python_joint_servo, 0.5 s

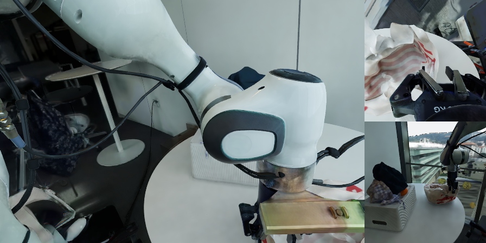R joints 6 11 -30 -135 10 140 -89, 445 -198 139, -7 4 -100, -84 54 8, 61. Camera 192 -399 571, 40 82 -40, 85 -50 -17
arm.servo_j([0.106, 0.198, -0.518, -2.362, 0.175, 2.452, -1.549])
arm.gripper.move(0.061)

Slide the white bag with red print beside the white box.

arm.servo_j([0.098, 0.231, -0.501, -2.375, 0.208, 2.494, -1.576])
arm.gripper.move(0.022)
